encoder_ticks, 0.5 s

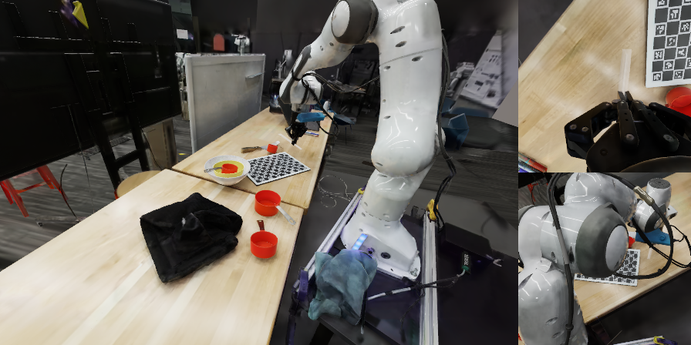R joints -11 23 -27 -119 16 139 -21, 466 -359 53, -1 0 -100, 48 88 0, 6. Camera 32 588 474, 48 -71 -52, -80 -60 8
1923,2311,1736,699,2225,3628,1814,6

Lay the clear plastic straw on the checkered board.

2035,2238,1699,627,2190,3640,2114,0
